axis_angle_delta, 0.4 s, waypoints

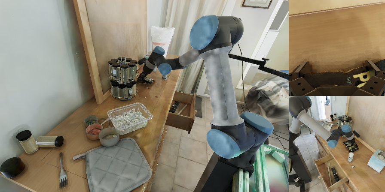R 699 -281 316, 46 0 -89, 1 -100 0, 85. Camera 231 607 806, 36 -76 -54, -89 -46 6

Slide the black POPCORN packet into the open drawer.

position: -2.9 -0.4 0.4; rotation: -0.02 -0.38 -0.93 1.2; gripper: 8.5
